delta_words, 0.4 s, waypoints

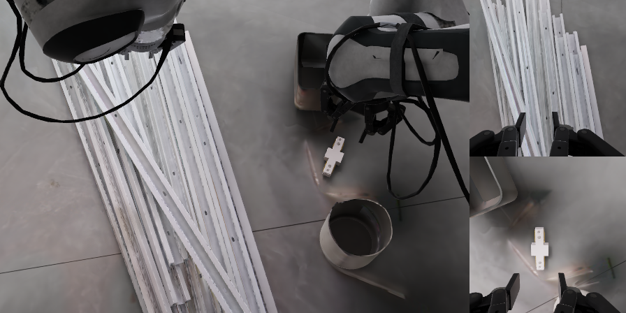R 201 769 420, -8 99 -14, 91 1 -41, 50. L -159 660 509, -21 92 34, 97 16 18, 35. Camera 883, 0 90 43, 100 0 0

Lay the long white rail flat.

R left 5 down 53 away 7 cw 1 tipright 1 L right 54 down 30 away 39 tipnear 1 ccw 4 tipleft 1 close 6
